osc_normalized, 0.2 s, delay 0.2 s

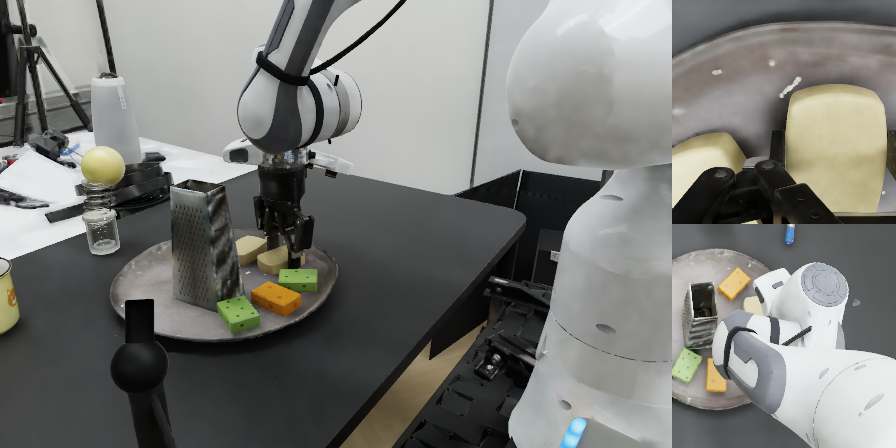R 512 -169 17, 0 0 -100, -96 28 0, 60. Camera -17 438 427, 52 -75 -40, -82 -57 1

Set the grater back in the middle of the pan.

[-0.004, 0.002, 0.041, 0.000, 0.000, 0.000, -0.35]
